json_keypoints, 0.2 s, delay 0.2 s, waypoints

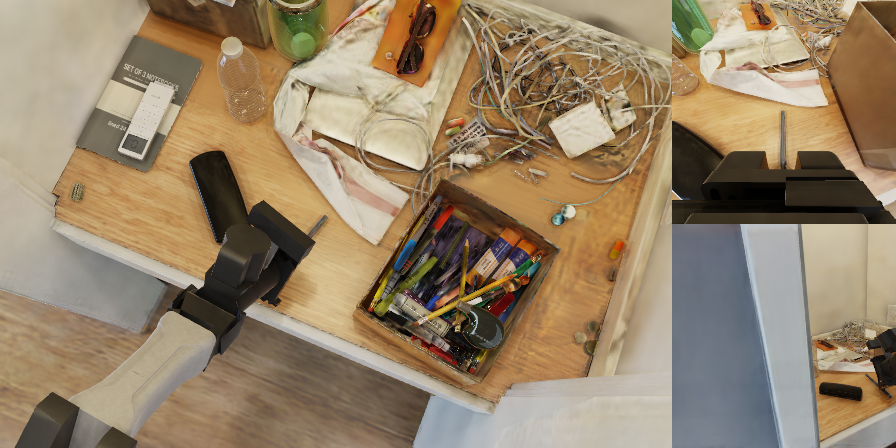R 497 -27 15, 68 -15 -71, -22 -98 0, 7. Camera 360 -186 1007, 23 11 -97, 45 -89 0
{"arm": {"points": [415.2, -8.2, 100.3, 500.2, -13.5, 14.7, 494.4, -39.9, 14.8]}}

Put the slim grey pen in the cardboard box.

{"arm": {"points": [401.7, -35.0, 184.0, 481.6, -43.6, 94.3, 477.3, -63.1, 94.6]}}
